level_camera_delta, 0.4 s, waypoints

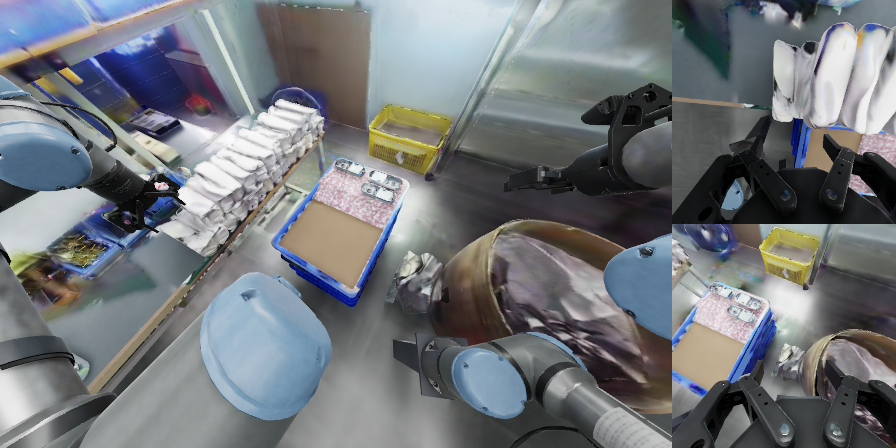R 395 343 268, 4 88 47, 99 1 -10, 87. L -478 406 269, 0 100 0, 40 0 92, 88. Camera 761, -6 87 49, 100 7 0

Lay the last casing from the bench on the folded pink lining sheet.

R500500500500500500501 L508527428500497500500
